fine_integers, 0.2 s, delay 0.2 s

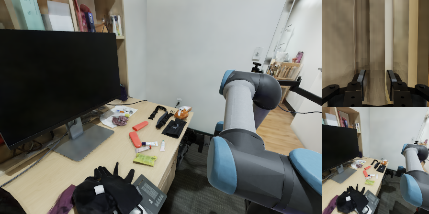R 536 394 -117, -12 99 0, 1 0 100, 26. Camera -303 222 533, 82 33 -46, 40 -92 6
53641,39382,-11690,1225,-21519,-21584,2553

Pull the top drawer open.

53238,40869,-11486,1195,-21558,-21583,2557
